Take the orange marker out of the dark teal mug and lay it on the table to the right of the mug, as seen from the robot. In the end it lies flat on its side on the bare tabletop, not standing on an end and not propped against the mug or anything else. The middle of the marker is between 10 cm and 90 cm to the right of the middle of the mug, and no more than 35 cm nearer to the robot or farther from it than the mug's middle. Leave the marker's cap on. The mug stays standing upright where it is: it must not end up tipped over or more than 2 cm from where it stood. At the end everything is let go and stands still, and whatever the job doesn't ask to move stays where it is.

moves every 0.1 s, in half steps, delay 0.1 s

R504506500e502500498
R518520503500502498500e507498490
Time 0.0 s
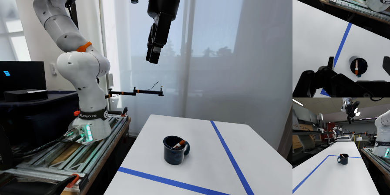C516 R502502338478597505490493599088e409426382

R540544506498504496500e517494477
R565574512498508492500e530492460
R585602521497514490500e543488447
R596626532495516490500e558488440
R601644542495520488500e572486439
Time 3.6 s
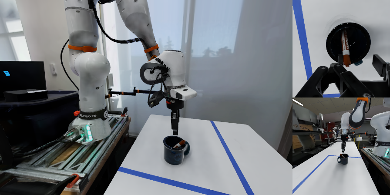C516 R534579371511599502528495596053e460425381

R503574476490488505486
R509562483494492504495
R513552489498494502500
R514544493
R512538495
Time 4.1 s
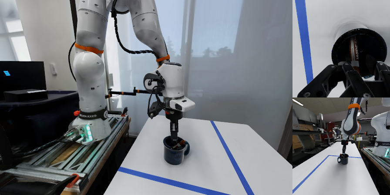C516 R533590368509600497524501597035e473430390

R510534497
R510532499
R510532499
R508532502
R508526502
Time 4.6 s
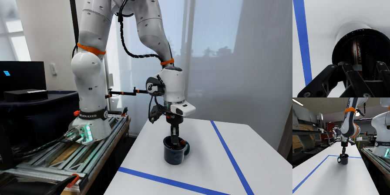C516 R534594367509600497524501597035e479433390

R506522502
R506516502
R506512502
R506510504
R506510504
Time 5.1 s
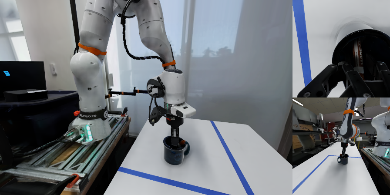C516 R534596367508600497523501597035e481435390

R504510502
R504508500
R502506500
hold
hold
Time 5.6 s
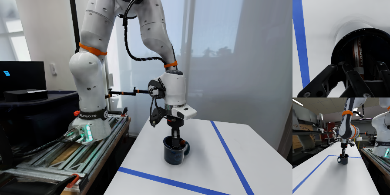C516 R535597367508600497522501597035e482436390

hold
hold
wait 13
R498498500500500500466
R498498500500500500466
R498498500500500500468
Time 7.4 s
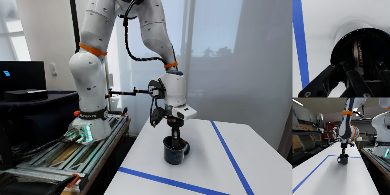C516 R535597367508600498522501598028e483436390

R498498500500500500478
R498498500500500500483
R498498500500500500484
R498498500500500500484
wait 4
R508476500
R516454497
R528418500502500504490
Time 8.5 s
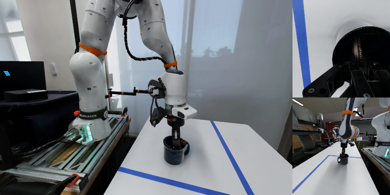C516 R536596366509600496522502598017e481435390

R534388506506502508490
R529374490511504519490
R520368473514504529490
R499406446514506535490
R487440421510506537490
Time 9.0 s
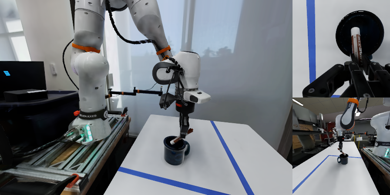C516 R540578363499600500520500598017e468427387

R483472419506504534490
R479496411502498536490
R476512401500496540490
R483518411498496536490
R484524407498496538490
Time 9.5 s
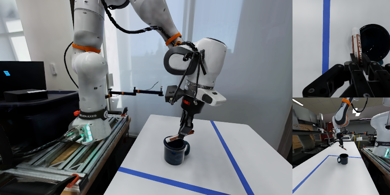C516 R534572352480597509524496597017e468427383

R482526407501496542490
R487524421500496536490
R487536417502496538490
R483546417504496540490
R485548425504496538490
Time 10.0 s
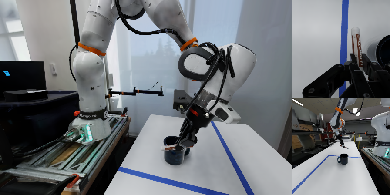C516 R528574339461591512524498597017e482435386

R490568430504496538490
R494586442504496538490
R497594452506496538490
R502608460504498532490
R504614468504498528490
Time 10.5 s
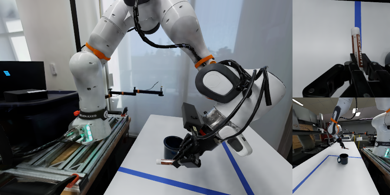C516 R524584329444582514523499597017e498450385

R507612476505498524490
R507588482505498518490
R507576486505498514490
R505566488505500510490
R505560492504500508490
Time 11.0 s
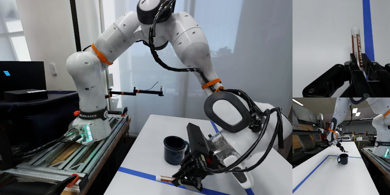C516 R524599326437576513522501598017e509465383

R504556492504500506490
R502552492504500506490
R502548492504500504490
R502548492
R502548494
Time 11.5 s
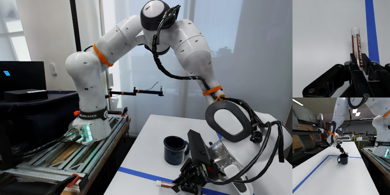C516 R524604326436575514522501598017e511470382

R502548492
R504548492
R504544492
R504538492
R502534492
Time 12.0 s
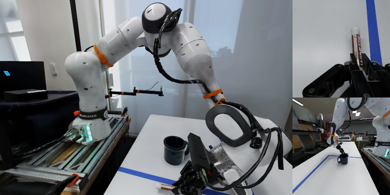C516 R524607326435575514522501597017e513472381

R502532494
R502528494
R500520494
R500510496
hold
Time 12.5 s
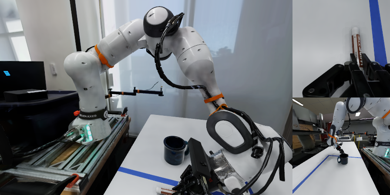C516 R524611325435574515522500597017e514476379

R502498502
R502496502
hold
R498498502
R496498502
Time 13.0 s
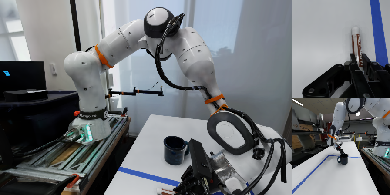C516 R524612324435574515522500598017e514476379

R496498502
R496498502
R496498502
R496498502
R496498502
R496498502
R496498502
R496498502
R498498502
R498498502
hold
R500494502500500500524
R500490502500500500524
R504480502500500500539
R508470500500500500531
R522434497500500500540
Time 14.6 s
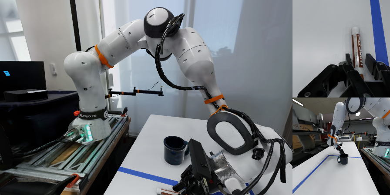C516 R524611324435574515522500598038e514475379

R536400494500500500540
R549364489500500500537
R557342486500498502529
R543378489498498502520
R526422492496500502511
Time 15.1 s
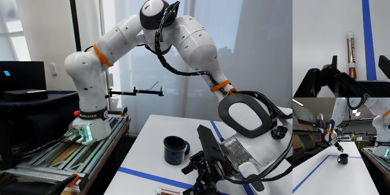C516 R531595324435575517522498597081e511469379

R508464494
R498486494494500506500
R496492494494500506500
R496492492494498506500
R500494494494498504500
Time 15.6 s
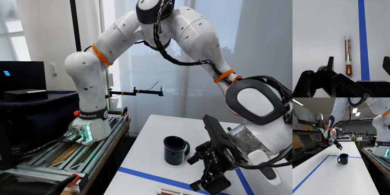C516 R533589323436575517523497597088e509465379

R502496496
R504498500
R504498500
R504498498
hold
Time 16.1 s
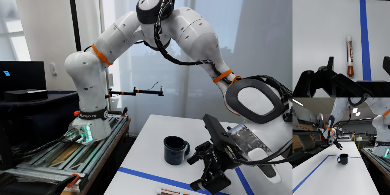C516 R533588323434574515522500598088e509465379

hold
hold
hold
hold
hold
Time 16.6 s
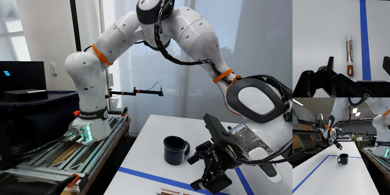C516 R533588323434574515522500598088e509465380

hold
hold
hold
hold
hold
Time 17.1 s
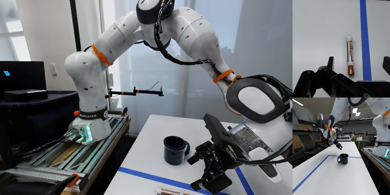C516 R533588323434574515522500598088e509465379

hold
hold
hold
hold
hold
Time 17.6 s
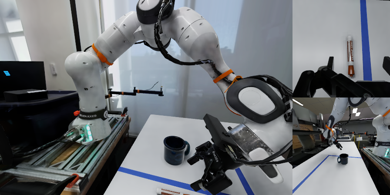C516 R533588323434574515522500598088e509465379

done
